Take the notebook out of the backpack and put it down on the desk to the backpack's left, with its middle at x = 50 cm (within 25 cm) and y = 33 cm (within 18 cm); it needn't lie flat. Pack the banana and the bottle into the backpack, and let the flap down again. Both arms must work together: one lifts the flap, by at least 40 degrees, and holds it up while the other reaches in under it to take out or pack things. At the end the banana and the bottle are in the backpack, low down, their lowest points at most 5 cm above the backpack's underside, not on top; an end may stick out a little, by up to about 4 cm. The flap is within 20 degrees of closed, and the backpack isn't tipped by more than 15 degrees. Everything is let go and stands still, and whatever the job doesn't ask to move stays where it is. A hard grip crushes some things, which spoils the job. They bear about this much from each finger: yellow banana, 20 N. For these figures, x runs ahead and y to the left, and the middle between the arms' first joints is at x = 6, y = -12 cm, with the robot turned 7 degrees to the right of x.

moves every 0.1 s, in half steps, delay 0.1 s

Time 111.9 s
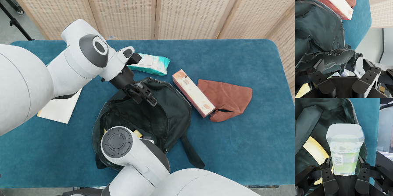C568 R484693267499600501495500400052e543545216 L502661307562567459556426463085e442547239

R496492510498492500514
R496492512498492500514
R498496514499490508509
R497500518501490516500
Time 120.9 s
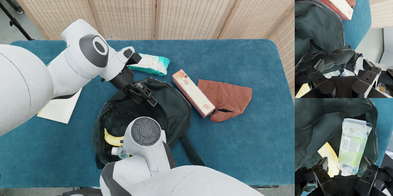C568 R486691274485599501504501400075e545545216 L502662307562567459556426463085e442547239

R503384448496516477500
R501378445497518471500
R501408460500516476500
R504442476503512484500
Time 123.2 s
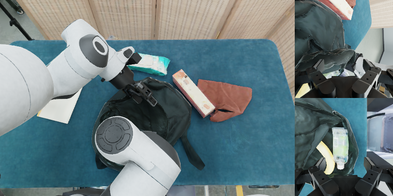C568 R490671267502600499493500400085e565543203 L502662307562567459556426463085e442547239

R580462509501502504500
R588460509
R568468505
R568468503499498506500 L486490487498498498500
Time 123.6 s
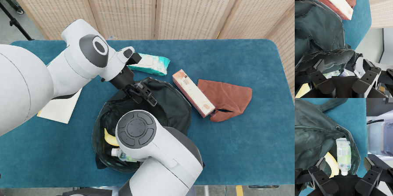C568 R502666269502600500489500401085e575545197 L502662307562567459556426463085e442547239

R572466504 L470480475497494495500
R584464508499498504500 L456470462495492493500
R564472507 L460470463495492493500
R566470505 L450466449495490491500
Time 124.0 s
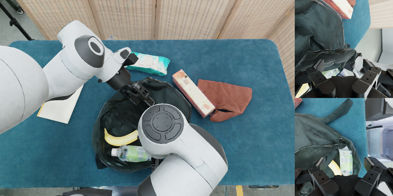C568 R512661270502600500487500401085e583548189 L498660306564565459556424466085e440547237

R570470504499496504500 L440466437496486489500
R582466508 L429466425496484487500
R564474507 L442472434498488489500
R566472505499496506500 L443482430500488488500
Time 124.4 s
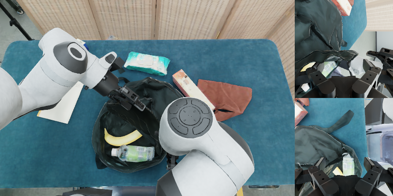C568 R523657271502600500486500401085e589552182 L490657299570560461554420474085e434545231

R570470504499498506500 L442494425500486486500
R580468505 L437502418499484484500
R562474506e513528449 L448504433500488486500
R564472507499496504500e508528451 L450514433502488486500
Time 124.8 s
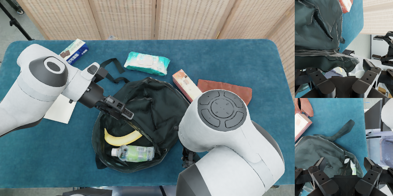C568 R533653272502600500484500401085e592556174 L481658291576555465552417481085e429544224

R568470507 L455524432503486484500
R580466509499496504500 L449536429503484484500
R561472510499496504500 L461530443502486486500
R537478508499496506500 L468540446504486487500
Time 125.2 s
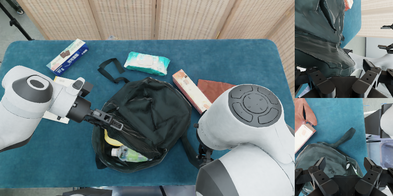C568 R544649273502600500483500402085e593560168 L474663283581550470548413487085e425544220

R515488505499494504500 L474548449505484485500
R504494503498492502500 L476556451505484485500
R501496504498492502500 L481568446504484487500
R501498504498492502500 L485576443506486491500
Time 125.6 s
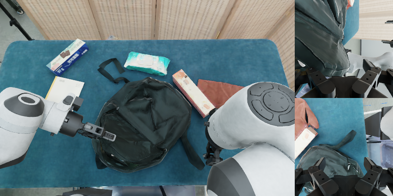C568 R545648273501600501483501401085e594562165 L470669275586544475543410491085e425544222

R501498504498494502500 L493572442505490495500
R501498504 L497566445505494497500
R499498504 L497556455507496497500
L494550463506496499500
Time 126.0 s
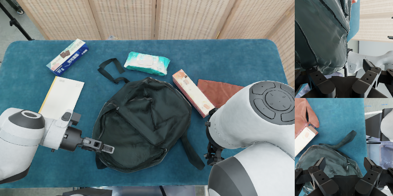C568 R546647274501600501485501401085e594562165 L469677267588542477541409493085e426544228

L485540471506496499500
L476530474506496501500
R496500499 L467518478506496501500
R496500499 L461508477506498501500
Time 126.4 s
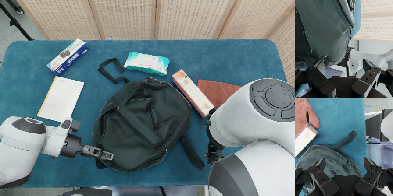C568 R546647274501600500486500401085e593561166 L467681263588541478541409494085e426545231

R494500497e512504504 L447490477508500501500
R494498497e513506504 L439474480508500499500
R496498497 L439448492510498504500
L444428505509498508500
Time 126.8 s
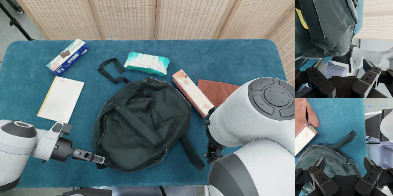C568 R545648274500600499486499401085e594561167 L458681260587543477543410492085e424545226

L462426512509496510500
L473426518511496510500
L481434515510498512500
L487444508508498512500
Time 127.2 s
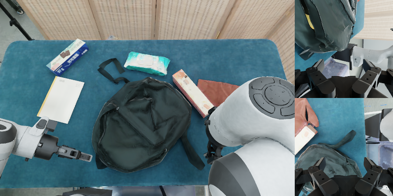C568 R545647274500600499486499401085e594561167 L450672263585549479548413490085e420544210

L491454505506500511500
L496464501505500509500
L496472497503500509500
L497476495503500509500
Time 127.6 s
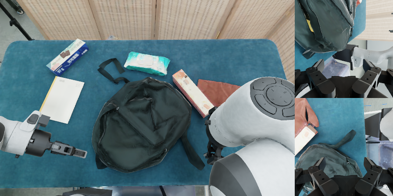C568 R545647274500600500485500401085e595562166 L448666265582553481552415489085e420546198

R500504500 L497478495503500507500
R500504500 L497478495503500507500e520510455
R500504498e511504506 L496478497503500507500e519508459
R500504498e511504506 L497484495501502506500
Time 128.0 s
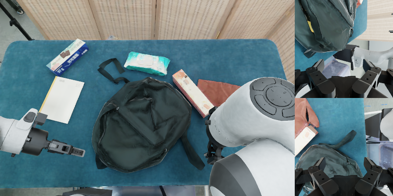C568 R546647274501600500485500401085e595562167 L447664265581556481554417488085e421546194

R498504498 L499488494
L499492494
L499494494
L499494494
